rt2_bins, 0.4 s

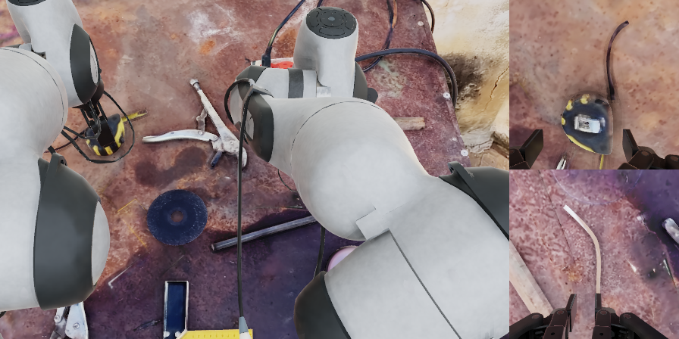R 597 -101 42, 3 2 -100, -86 51 -1, 24. L 657 282 61, 1 -1 -100, 91 41 0, 88. Camera 72 33 968, 46 -3 -89, -8 -100 0

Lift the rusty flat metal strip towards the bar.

0 140 99 127 140 121 151 149 94 123 143 115 122 93 4
